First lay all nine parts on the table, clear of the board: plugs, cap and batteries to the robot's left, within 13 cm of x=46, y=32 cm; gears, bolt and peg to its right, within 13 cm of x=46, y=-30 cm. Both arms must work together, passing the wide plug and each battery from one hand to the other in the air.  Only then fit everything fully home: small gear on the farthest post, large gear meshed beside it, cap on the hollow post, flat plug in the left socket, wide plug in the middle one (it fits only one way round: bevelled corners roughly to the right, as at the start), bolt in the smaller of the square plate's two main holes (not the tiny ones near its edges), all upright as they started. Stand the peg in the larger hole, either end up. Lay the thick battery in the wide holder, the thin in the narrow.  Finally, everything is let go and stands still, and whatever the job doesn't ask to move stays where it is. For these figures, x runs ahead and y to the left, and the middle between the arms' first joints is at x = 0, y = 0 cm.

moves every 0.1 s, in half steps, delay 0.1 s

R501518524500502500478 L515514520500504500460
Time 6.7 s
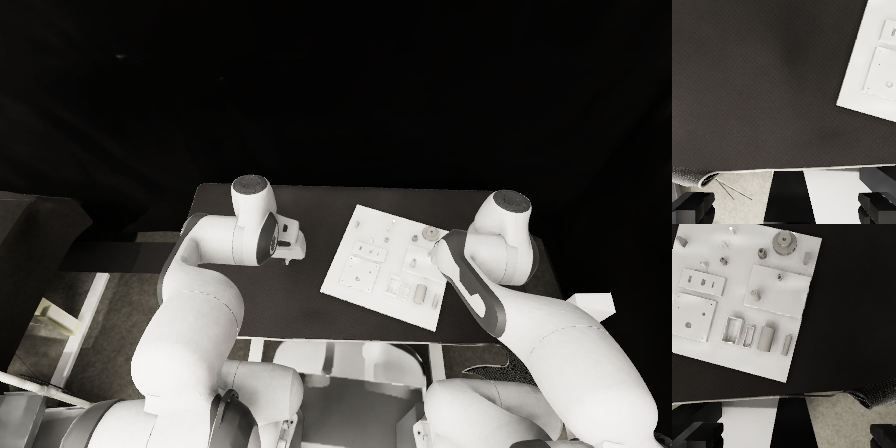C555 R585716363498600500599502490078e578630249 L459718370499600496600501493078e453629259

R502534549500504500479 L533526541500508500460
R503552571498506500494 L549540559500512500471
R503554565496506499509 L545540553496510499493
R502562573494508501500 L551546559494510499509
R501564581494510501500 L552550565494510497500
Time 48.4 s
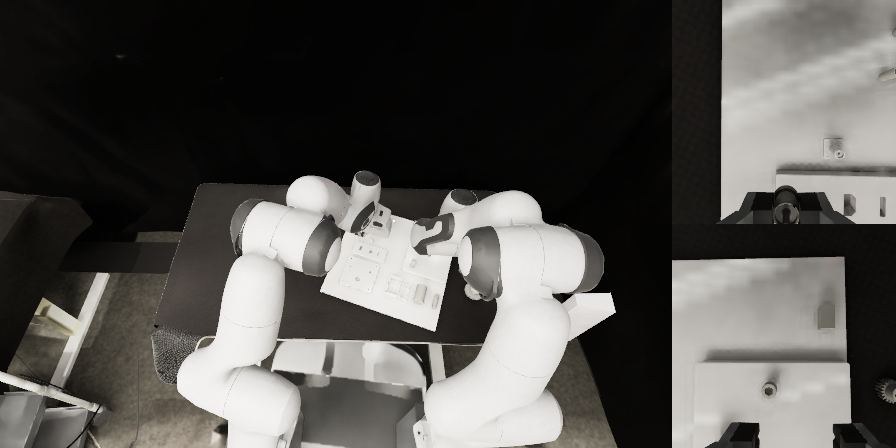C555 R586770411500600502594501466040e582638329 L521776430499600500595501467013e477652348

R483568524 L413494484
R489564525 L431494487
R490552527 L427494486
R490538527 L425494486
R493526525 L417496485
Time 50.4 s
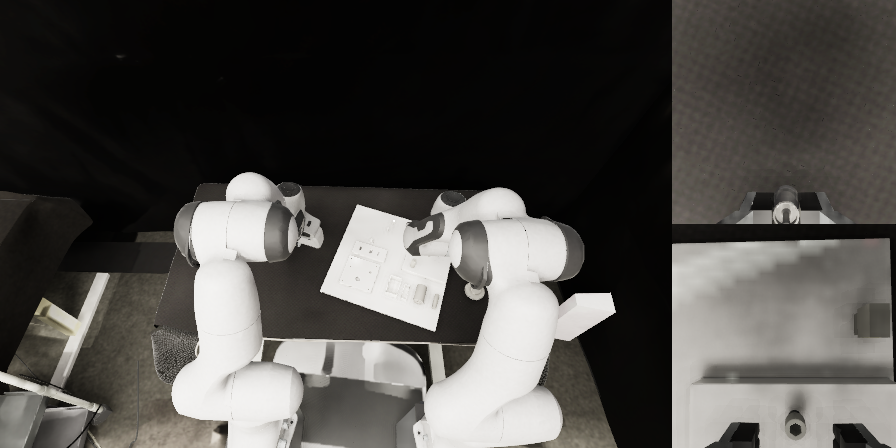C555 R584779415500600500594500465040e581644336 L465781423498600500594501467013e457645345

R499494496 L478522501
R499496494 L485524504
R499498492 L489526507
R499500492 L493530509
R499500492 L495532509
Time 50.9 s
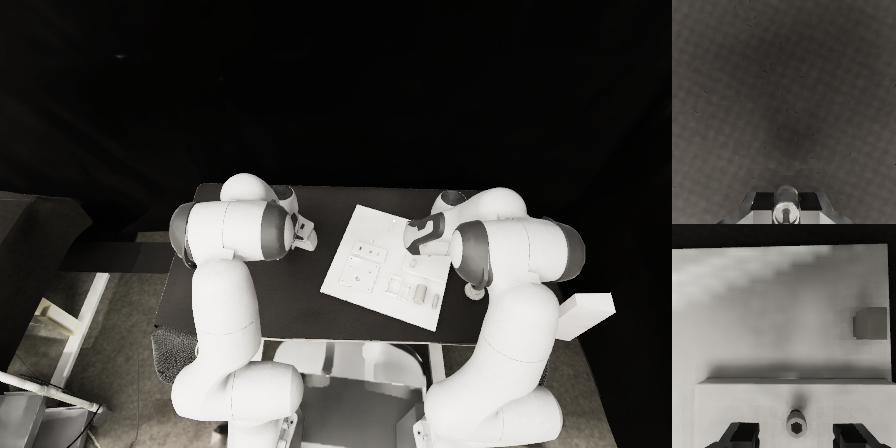C555 R584779415500600501594501465040e581644335 L462783421499600500594501467013e455646346

R501500496 L496534512
L498534512
L498528514
L498522514
L498518516
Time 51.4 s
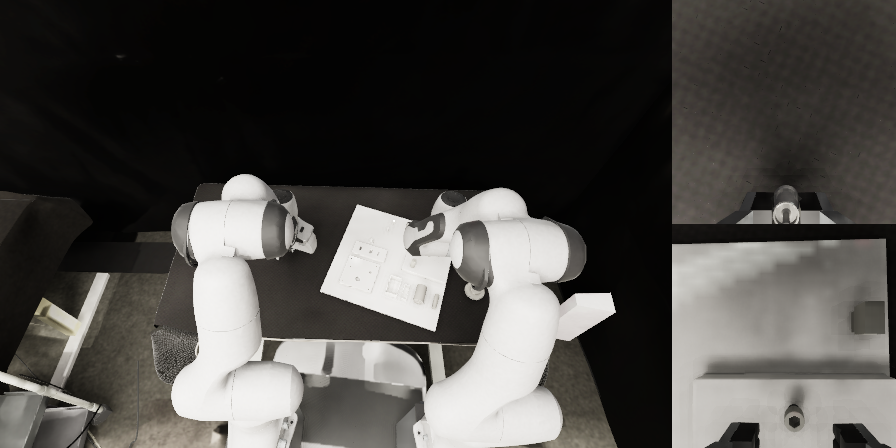C555 R584779414500600500594501465040e581643335 L462786420499600500594501467013e455647347

L498514516
L498514518
L498514518
L498514516
L498512514
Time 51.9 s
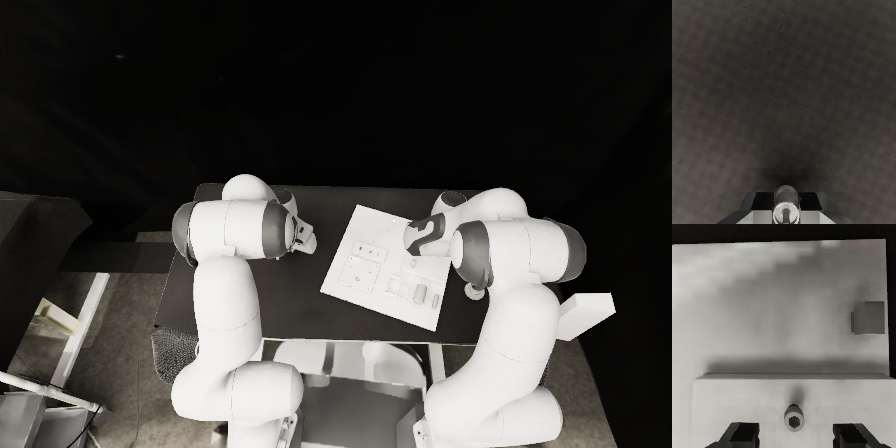C555 R584779414500600500594501465040e581643335 L462787421499600500594500466013e455648348

L501508510
L501504506
hold
hold
L501498496
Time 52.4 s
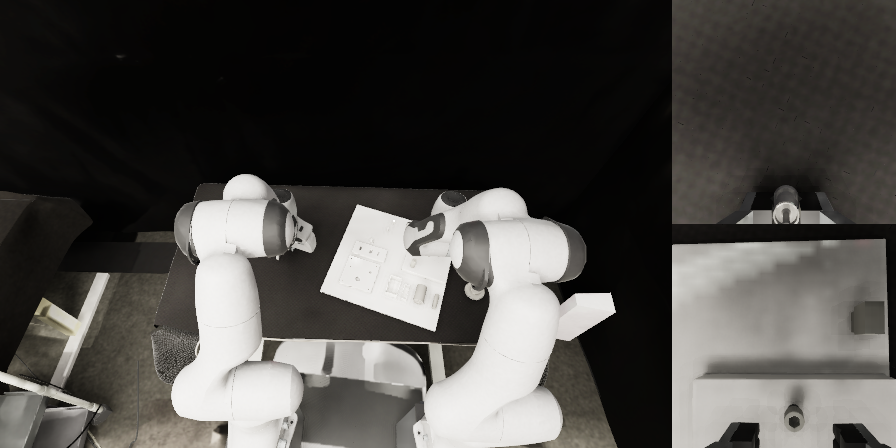C555 R584779414500600500594501465040e581643335 L462788423500600500594500466013e455649350

L501498496
L501498496
L501498496
L501498496
L501498496
L501498496
L501498496
L501498496
L501498496
L501498496
L501498496
L501498496
R500510500 L501498496500500500525
R500516500 L501498496500500500525
R500522502 L501498496500500500524
R500528502
R500534502 L500496502
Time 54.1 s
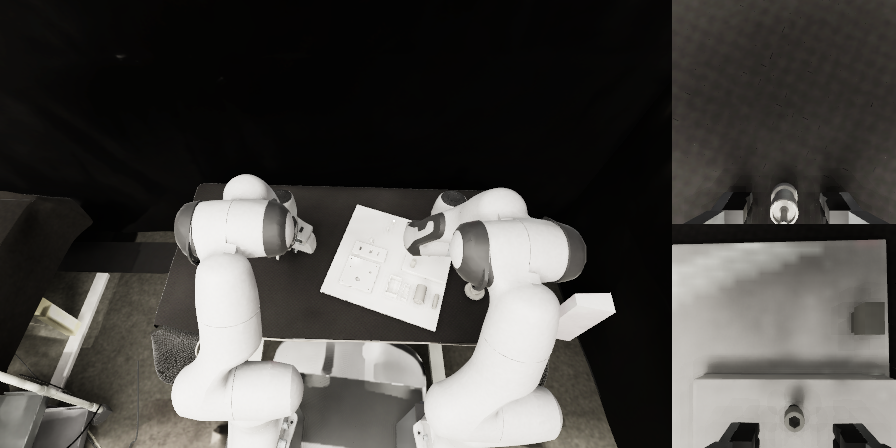C555 R584779414500600500594500466040e581644335 L462789422500600499594500466037e455649350

R500534502 L500494502
R499536504 L500494502
R499534506 L500494502
R499532508 L500494502
R501530510 L500496502
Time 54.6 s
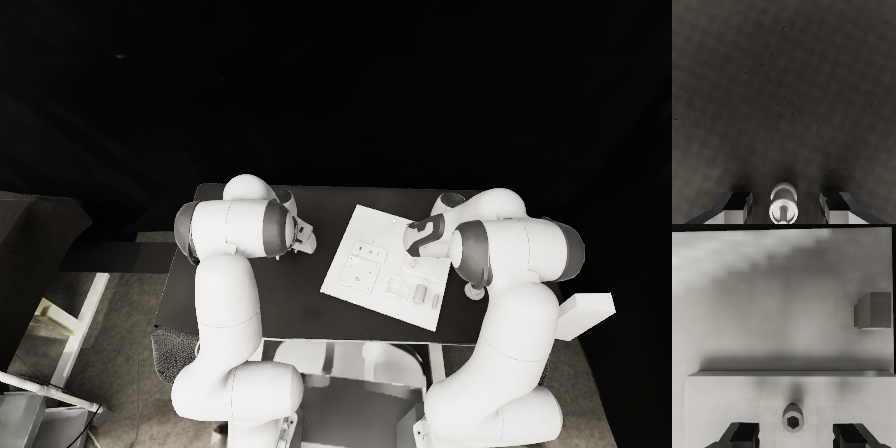C555 R584781413500600499594500466040e581644336 L462788422500600500594500466037e455649349

R501528510
R500526512
R500524512
R500524512
R500524512
R501524510
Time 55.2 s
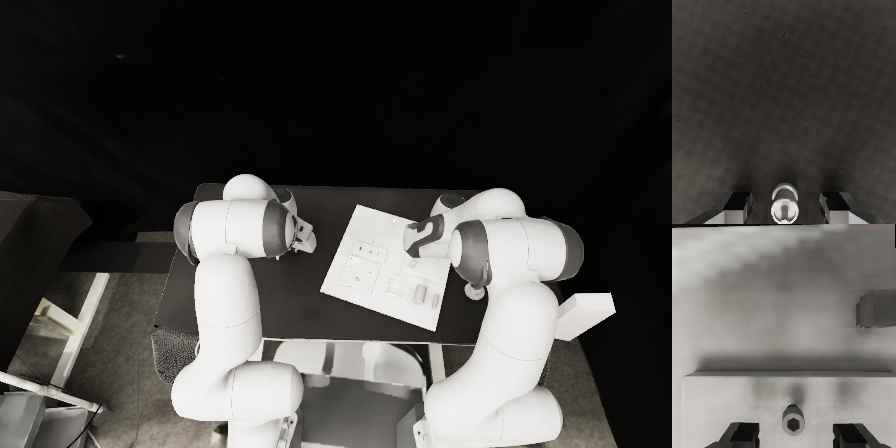C555 R584782413500600500594500466040e581645337 L462788423500600500594500466037e455649349

R501518508
R501510506
hold
R500494500
R500494498
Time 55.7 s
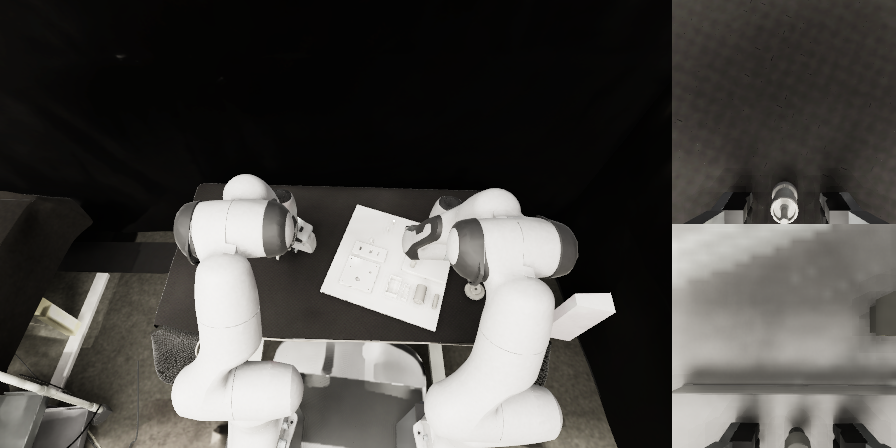C555 R584785415500600500594500466040e581647339 L462788422500600500594500466037e455649349

R501494496
R501494496
R501494496
R499494496
R499494496
R499494496
R499494496
R499494496
R499494496
R499494496
R499496496
R499496496
R499498494
R499498494
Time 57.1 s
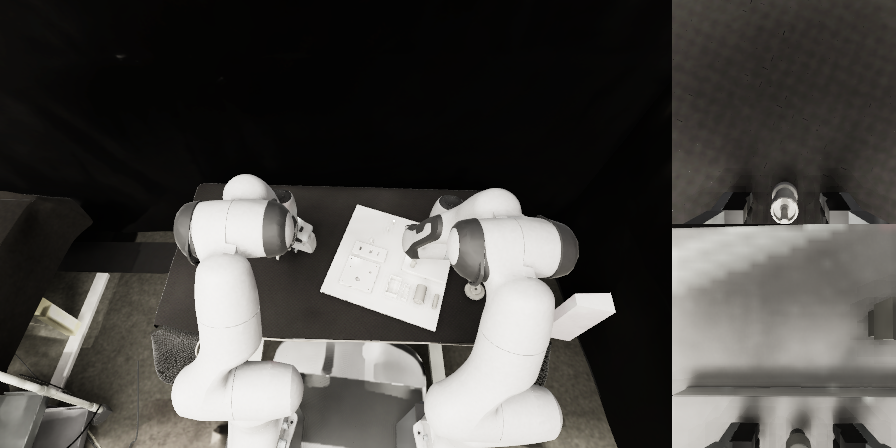C555 R584784415500600501594501465040e581647339 L462788423500600500594500466037e455649349

R501498494
R501500496
hold
hold
R500500502498500498460
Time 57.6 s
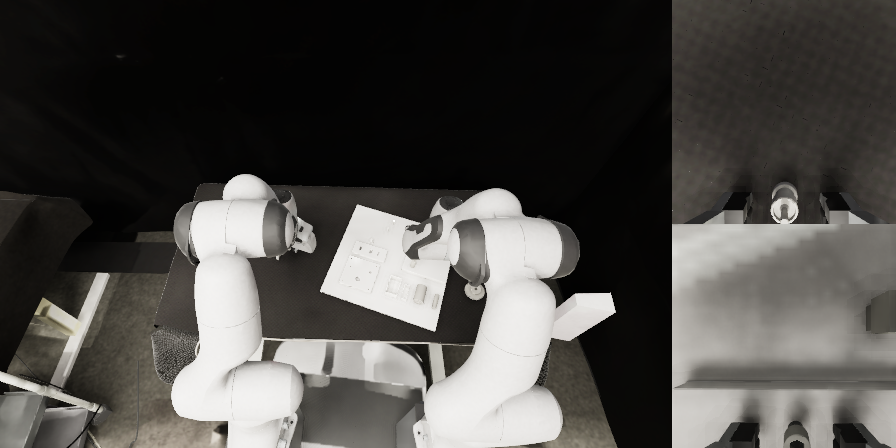C555 R584784414499600500594501465040e581646338 L462788423500600500594500466037e455649349

R500500502498500498460
R500500502498500498476
R500500502498500498489
R499500504500500498489
R499500504500500498489
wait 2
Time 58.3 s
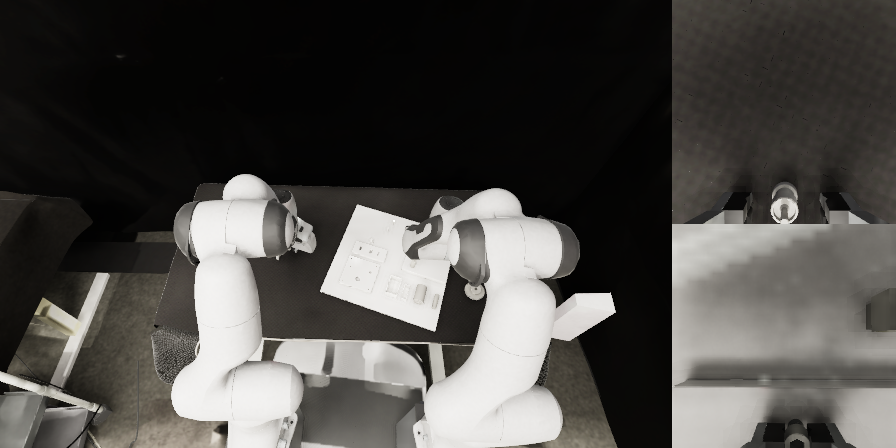C555 R584784414500600500594500466011e581646338 L462788423500600500594500466037e455649349

hold
hold
R501488504
R501474504
R501462504
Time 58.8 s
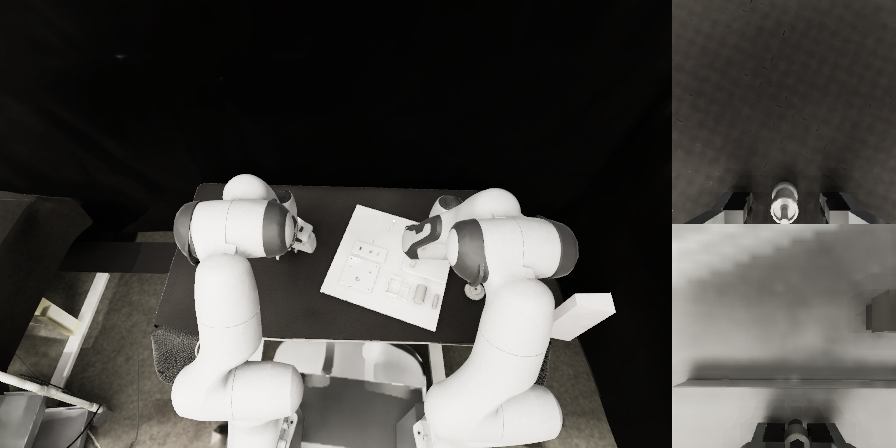C555 R584783414500600499594500466011e581646337 L462788423500600500594500466037e455649349

R501452504
R509446479
R516446454504502501490
R521454434
R530468409
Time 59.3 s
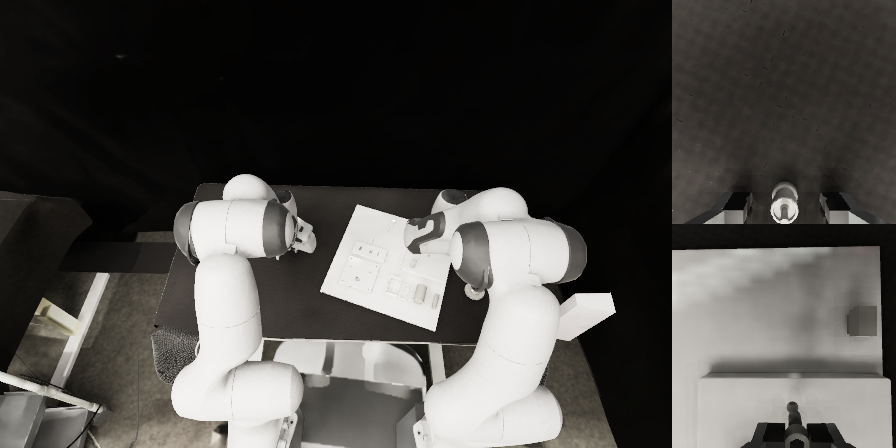C555 R585775412500600500594500465011e581641332 L462788423500600500594500466037e455649349

R534480398
R539490390
R534494416
R534500416504500501490
R534502416
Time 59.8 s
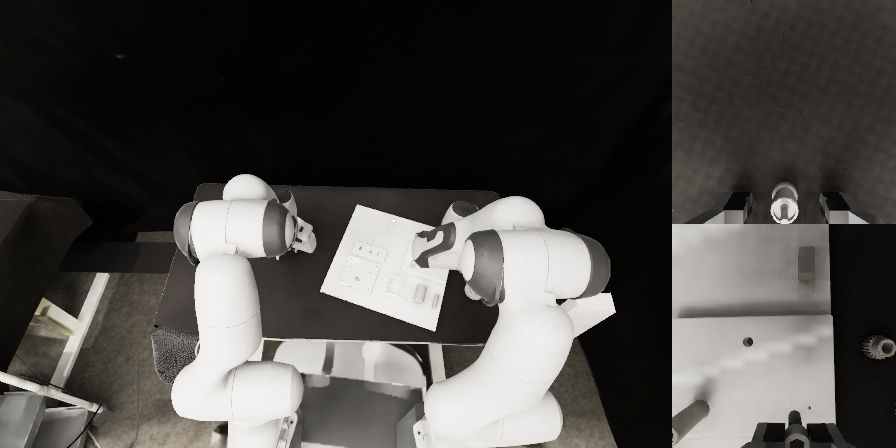C555 R589773397500600498593499464011e582635324 L462788423500600500594500466037e455649349

R537506408
R530504425
R532510424
R530512429
R529516431
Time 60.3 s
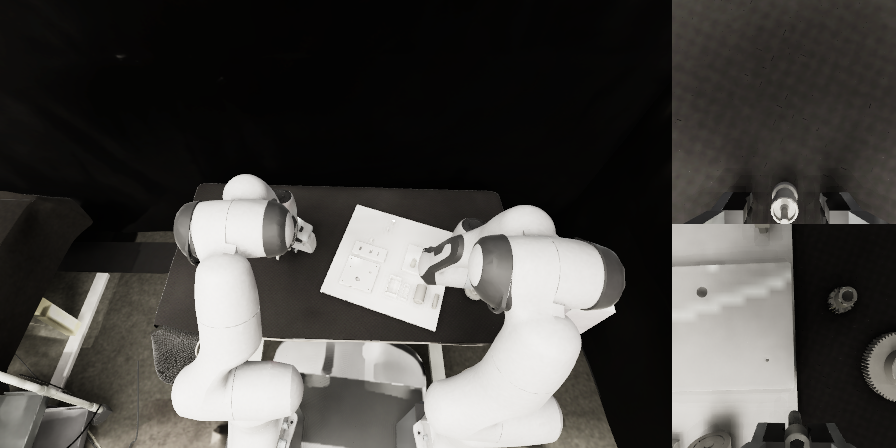C555 R594775384500600498593499463011e583633319 L462788423500600500594500466037e455649349

R527516437
R523512447
R519512462
R515514476
R512516485506500501490
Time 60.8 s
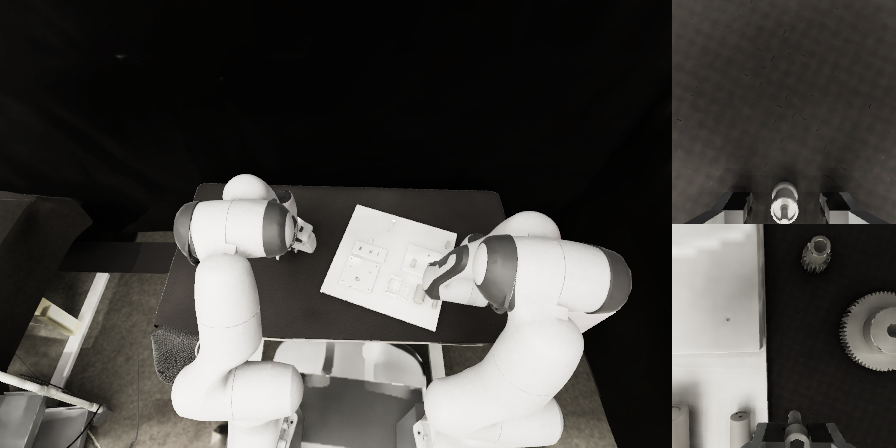C555 R596779376500600498593499463011e585632319 L462788423500600500594500466037e455649349

R512520489
R509524491
R509530493
R509534493
R511532495
